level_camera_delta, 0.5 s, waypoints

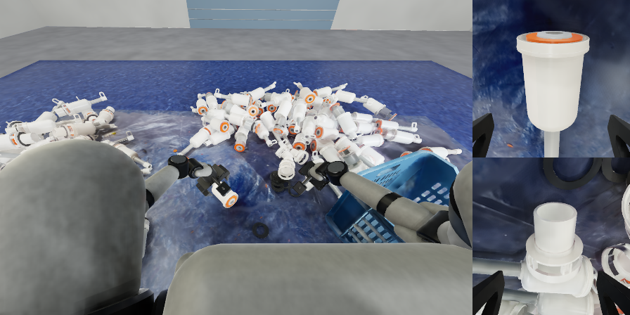R 347 654 494, 23 91 35, -62 -14 77, 71. L -75 646 451, 29 95 13, -71 30 -64, 89. Base. Camera 777, 0 72 69, 100 0 0

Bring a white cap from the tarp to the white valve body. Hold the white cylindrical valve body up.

R512520510501501498501 L495524503500499501499 B500500500
